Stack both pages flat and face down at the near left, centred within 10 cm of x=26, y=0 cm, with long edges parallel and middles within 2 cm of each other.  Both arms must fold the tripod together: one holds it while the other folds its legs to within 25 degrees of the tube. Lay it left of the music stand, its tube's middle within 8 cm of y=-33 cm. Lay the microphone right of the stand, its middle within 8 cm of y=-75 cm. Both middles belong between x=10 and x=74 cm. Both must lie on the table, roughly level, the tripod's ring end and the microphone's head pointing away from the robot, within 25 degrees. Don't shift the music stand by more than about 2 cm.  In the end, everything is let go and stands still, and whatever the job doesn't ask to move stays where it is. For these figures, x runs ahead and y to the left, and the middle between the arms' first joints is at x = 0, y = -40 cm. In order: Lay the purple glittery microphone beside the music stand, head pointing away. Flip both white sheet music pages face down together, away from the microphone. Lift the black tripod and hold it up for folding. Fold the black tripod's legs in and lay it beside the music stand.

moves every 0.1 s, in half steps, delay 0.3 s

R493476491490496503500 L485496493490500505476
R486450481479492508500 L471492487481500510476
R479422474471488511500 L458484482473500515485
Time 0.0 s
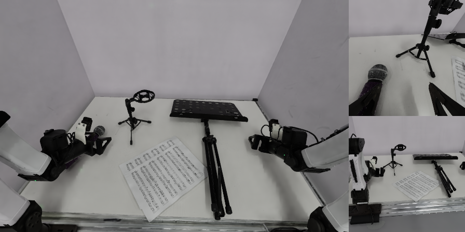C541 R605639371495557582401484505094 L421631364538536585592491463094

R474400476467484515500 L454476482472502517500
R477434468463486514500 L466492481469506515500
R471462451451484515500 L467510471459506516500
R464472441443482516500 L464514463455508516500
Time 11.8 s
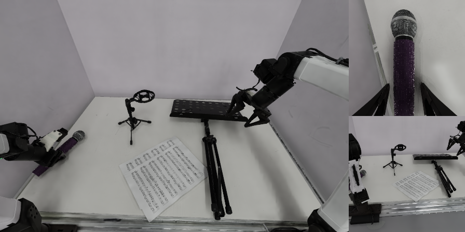C541 R560596356451587498413451502094 L375643346498585553590524464062

R500500502500500500495 L498502500500502500460
R500500500500500500495 L498504502500500498460
L498504502500500498460
L502504502500500498464
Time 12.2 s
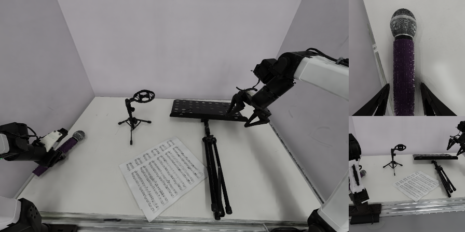C541 R560596356451587498413451502093 L375643346498585553590524464055

L502504502500500498464
L502504502500500498464
L506474501
L512444501
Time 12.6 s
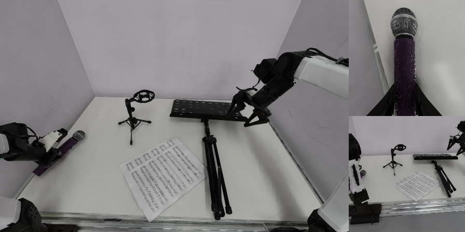C541 R560596356451587498413451501089 L375643346498585553590525464037

L514430501
L534414501501498494490
L551410505503496492490
L570414499501494486490
L554434497499492486490
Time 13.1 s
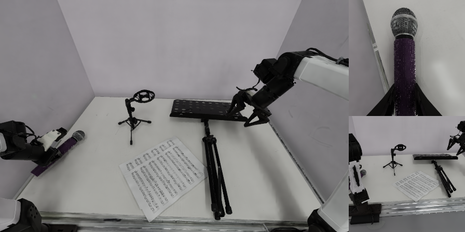C541 R560596356451587498413451501089 L376639345499586551590523463037

L558446492498488484490
L565456490496486480490
L583456490498486478490
L570456495500488482490
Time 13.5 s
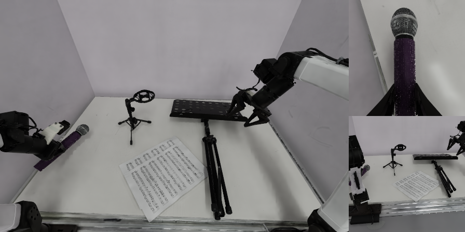C541 R560596356451587498413451501089 L384631345503586551590520462037

L566456495502484482490
L568458493500482480490
L580456492500482478490
L566458495502484480490
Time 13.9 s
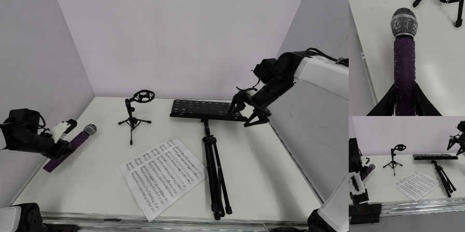C541 R560596356451587498413451501089 L397628342510587548593509463037

L564456498502482480490
L568456497502480480490
L582452498502480478490
L569452503504484480490
